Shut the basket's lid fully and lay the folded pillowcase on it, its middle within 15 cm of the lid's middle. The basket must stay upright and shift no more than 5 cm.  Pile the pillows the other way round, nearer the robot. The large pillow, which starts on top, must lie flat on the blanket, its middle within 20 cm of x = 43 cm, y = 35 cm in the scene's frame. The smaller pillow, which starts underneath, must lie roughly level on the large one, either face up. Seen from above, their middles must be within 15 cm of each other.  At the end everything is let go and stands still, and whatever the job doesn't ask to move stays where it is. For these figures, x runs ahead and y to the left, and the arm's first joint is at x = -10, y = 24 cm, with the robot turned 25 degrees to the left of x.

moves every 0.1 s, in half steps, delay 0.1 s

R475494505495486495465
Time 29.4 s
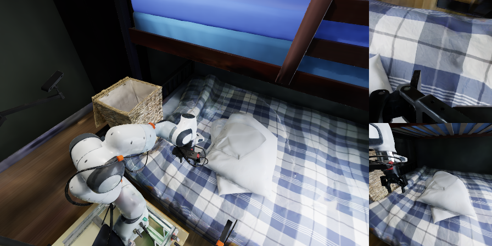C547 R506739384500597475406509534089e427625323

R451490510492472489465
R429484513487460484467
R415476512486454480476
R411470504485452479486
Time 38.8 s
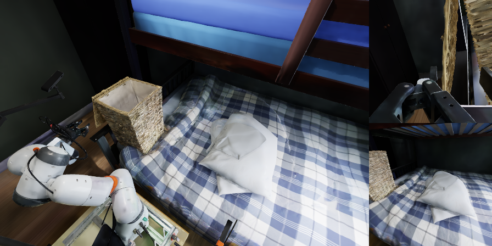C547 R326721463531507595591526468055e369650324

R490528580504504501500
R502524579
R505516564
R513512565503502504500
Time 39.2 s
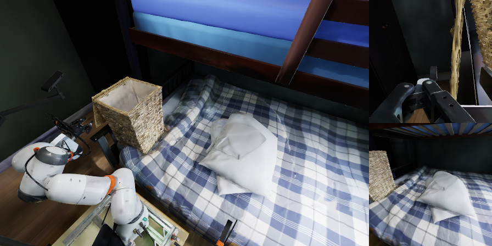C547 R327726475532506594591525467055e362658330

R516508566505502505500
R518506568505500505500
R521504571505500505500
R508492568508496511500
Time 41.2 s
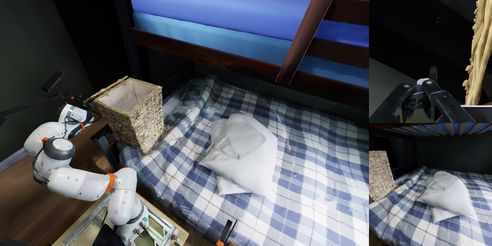C547 R317700506499508600549587493055e362660346

R477376507504496558500
R482374504504498560500
R488374500502502561500
R497376495502506561500
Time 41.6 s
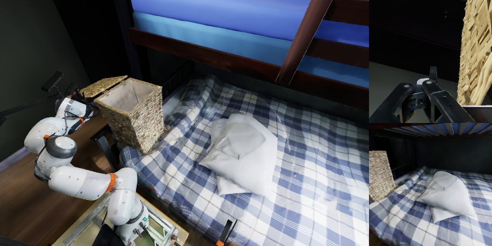C547 R315688508495507600526596494055e365657347

R504378491502512561500
R512382487504518558500
R519384484505524556500
R526392478507528554500
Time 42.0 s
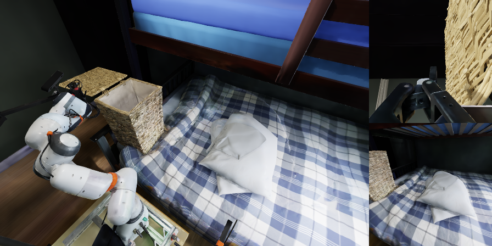C547 R316676508499507600498600493055e369652347

R533400473506530550500
R540408467506530550500
R546414464504530550500
R551422461505528552500
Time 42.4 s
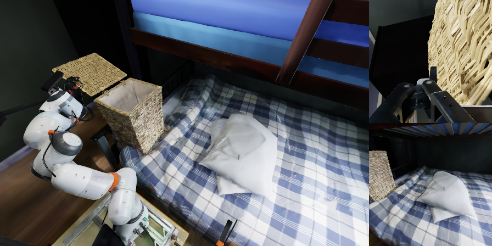C547 R321664507510505599475597498055e373648345

R554426456507526554500
R560432453509524555500e525470452
R565438450512524557500e522472447
R569446447512524557500
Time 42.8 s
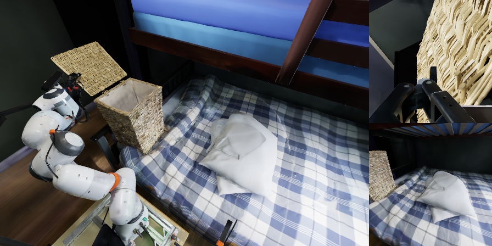C547 R328655504521505598453588505055e376644341

R572454444514524556500
R574464444514522556500
R578474443514522558500
R578484443514520558500
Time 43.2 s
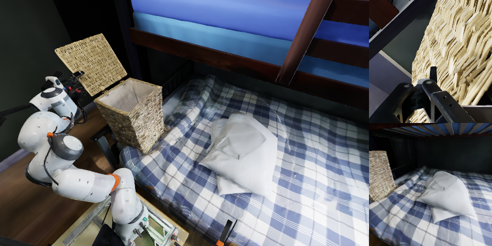C547 R337648498529504596434573517055e379641335

R580494443516520558500
R580502443516518558500e513492432
R580510443516518558500
R580518441518516556500
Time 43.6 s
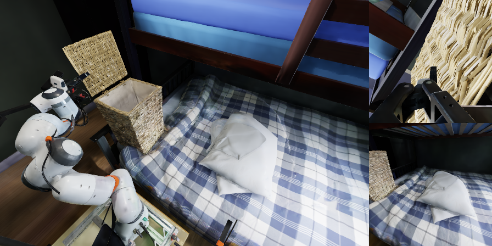C547 R347646493534505594419552527055e382639329

R580522441520516555500
R575530440522514555500
R571532440523514554500
R567536441525512554500
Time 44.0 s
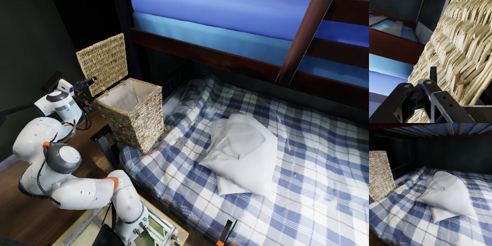C547 R358649488538507592411528535055e383638322

R565538440527512554500
R557540441527510554500
R551542442527510554500
R546544446529510553500
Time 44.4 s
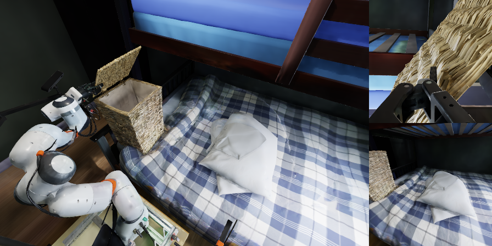C547 R367656483542508591409502542055e381641315

R542542448530510555500
R537542452531510553500
R533540454531510553500
R526536458531508551500
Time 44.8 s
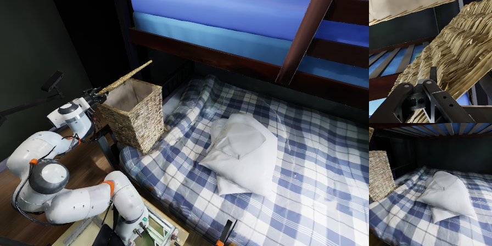C547 R374665478544508589414475545055e377645310

R522534461531510549500
R517532462532510546500
R513532463532510545500e453568459
R501522457528508539500
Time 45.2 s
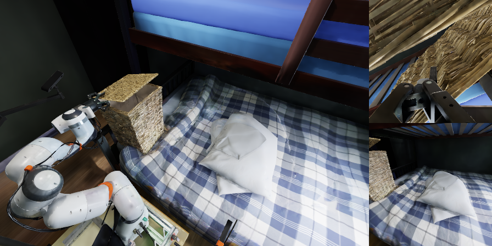C547 R377674475546509588425452544055e373650306

R493512448527508531500
R481494437523506522500
R472490426517504515500e492556422
R467490421513502512500e501550418
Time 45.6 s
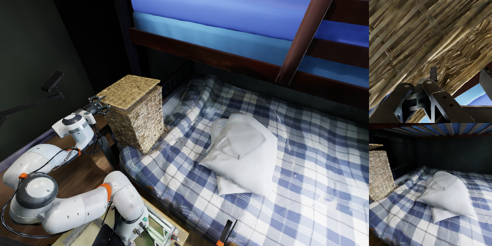C547 R377678471547508588433439542055e370655302

R470492423510502508500
R475490430507502507500
R481490439505502505500
R487488448503502505500
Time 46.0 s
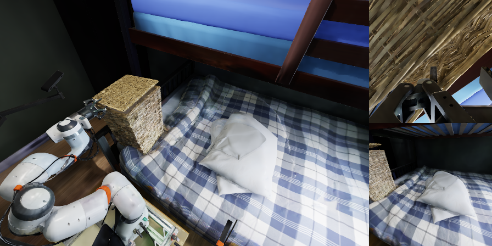C547 R372678464547506588434436540055e370659295

R493484455503504504500
R502486459503504504500e510520459
R504486460503504504500e508522462
R506486460503504504500
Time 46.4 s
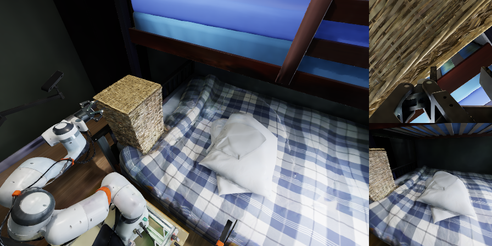C547 R369678460546506588434436539055e371660292

R507484464503504504500
R510484469503506504500
R513486473503506505500
R514486477503506505500
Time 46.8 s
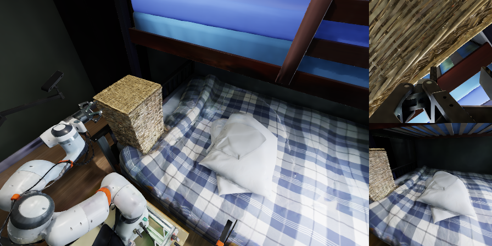C547 R368678459546506588434436539055e372661290

R514488477503504505500
R512486477503504504500
R510488480
R507492484
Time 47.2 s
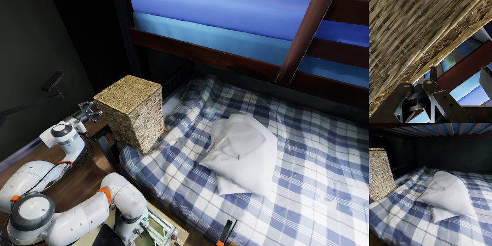C547 R369677457547506588435435539055e372662289

R504496491
hold
hold
R501502504
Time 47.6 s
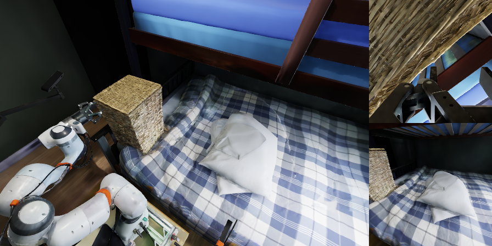C547 R370676455548505588436434539055e373663287

R499502504
R499500504
R499500504
R499500504
R499500504
R499500504
R499500504
R493454495501498494516
R487410486503496485516
R479368476504494479514
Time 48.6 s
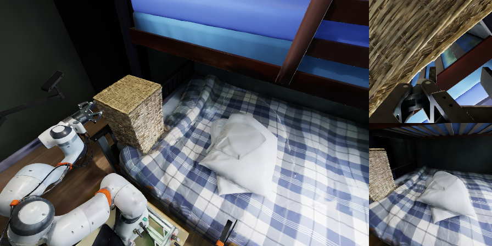C547 R370674455548505587435435539061e373663286

R472346465505492473505
R475342460506492468500
R481344459506494468500e535490472
R494348460501496467500
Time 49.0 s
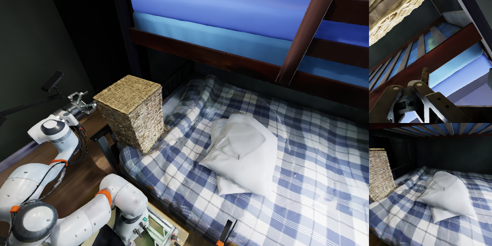C547 R367653452545498589427442536071e377661283

R503348463501498465500
R517350464497500464500
R530354467492502463500
R547362472486502464500
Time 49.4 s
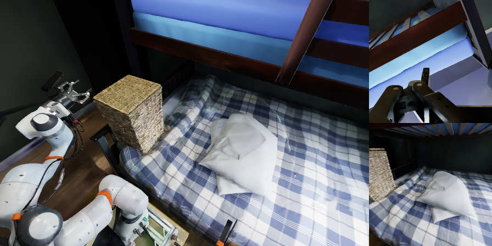C547 R369630446543491590418455535071e382659280

R557370478483502465500
R574386491479504466500e569444506
R584398499474504464500e570440512
R598412510472506465500
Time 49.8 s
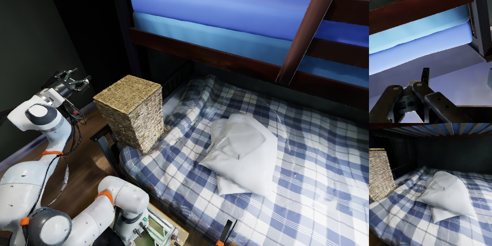C547 R380609441544490589413473540071e390654279

R605420515470506465500
R601442522471504469500
R591458526472504473500
R581470528473502477500
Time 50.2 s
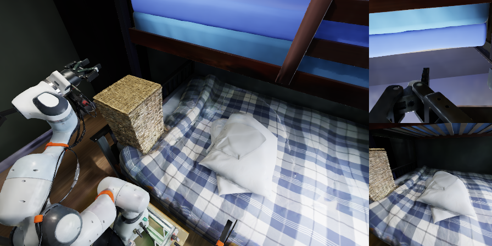C547 R398597441547495588412492547071e398648280

R550482522480502484500
R550486522482502483500
R556490523482502483500
R573490526480504482500
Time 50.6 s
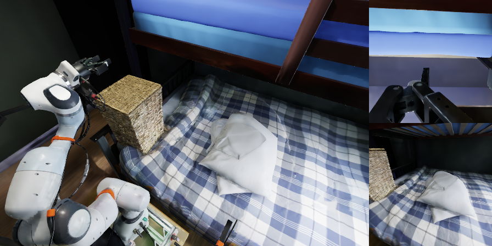C547 R409594443549500587413504549071e404643282

R556492523483502487500
R557496527481500486500
R561500528481500486500
R574502530478502484500
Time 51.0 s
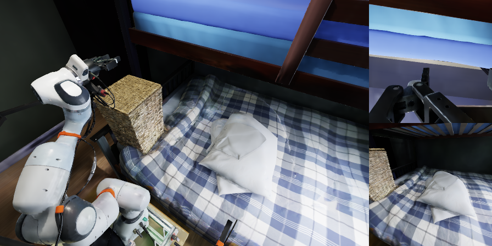C547 R420593445551505586414514550071e408641284

R554502526483502487500
R557506529481500488500
R559510531481500486500
R574514530477502486500e534476528
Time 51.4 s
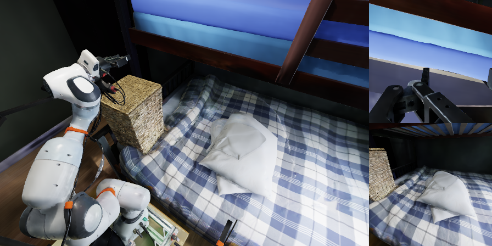C547 R432594447552510585416523549071e411638286

R555510528481500490500
R555516529481500490500
R555520529480498490500
R568526531477498488500
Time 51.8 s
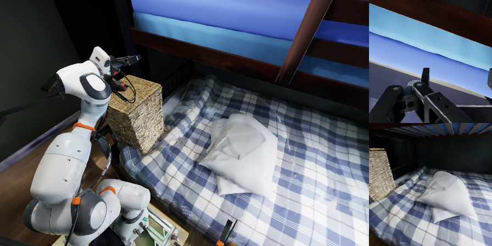C547 R443596449555515582419532549071e415636289

R549520529482498491500
R551524530482498491500
R552528532480496492500
R564534534478496490500
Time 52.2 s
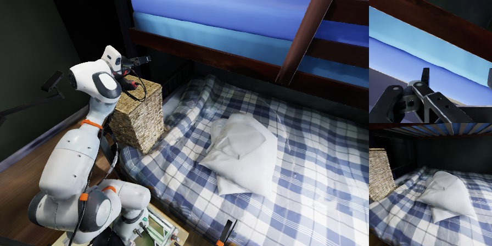C547 R454600451557520580421540546071e418635291

R549526531482496493500
R549530531480496494500
R550532533480494494500
R560538533478494492500
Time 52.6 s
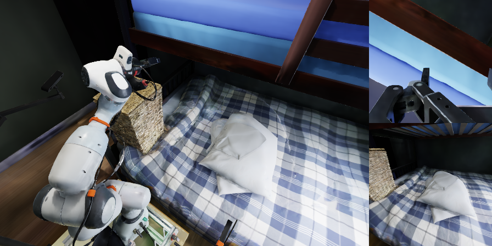C547 R465605453558526577423548542071e421633293

R543532530483494495500
R545534530483494495500
R545538531481494496500
R557546531478494494500
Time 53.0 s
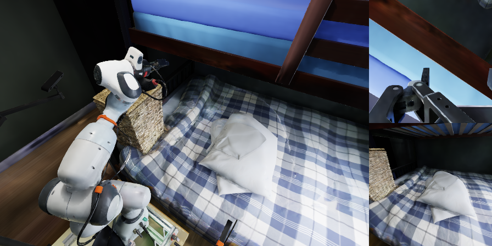C547 R475610454559531574425554538071e424632296

R541536528483494495500
R543540530483494495500
R543544530481492496500
R553550530479492496500
